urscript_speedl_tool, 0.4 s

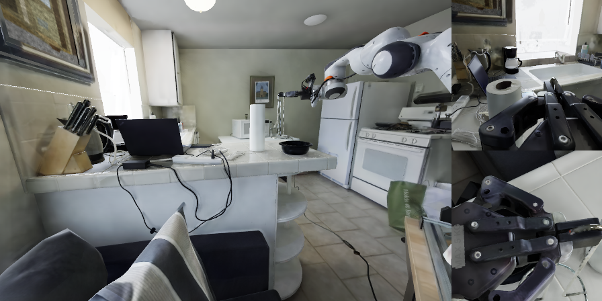R 346 -83 1130, -97 0 25, 25 0 97, 5. Camera 251, -1 22 98, 100 4 0

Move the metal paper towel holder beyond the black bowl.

speedl(in_tool([-0.082, 0.069, 0.009, -0.01, 0.00, 0.01]), a=5)
rq_move(255)
